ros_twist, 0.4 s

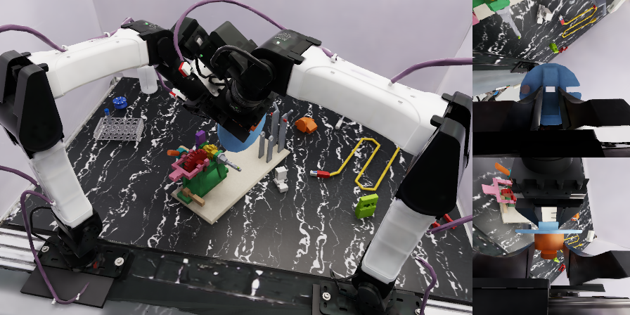R 216 -18 279, 63 28 -72, 76 -44 49, 61. L 252 14 252, 8 -68 -73, 75 -44 49, 32. Camera -351 -97 716, 71 13 -69, 18 -98 0

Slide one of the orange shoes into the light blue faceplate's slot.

right_twist: {linear: {x: -0.001, y: 0.027, z: 0.024}, angular: {x: 0.03, y: -0.02, z: 0.00}}
right_gripper: {position: 0.021}
left_twist: {linear: {x: 0.000, y: 0.000, z: -0.001}, angular: {x: 0.00, y: 0.01, z: 0.01}}
left_gripper: {position: 0.000}
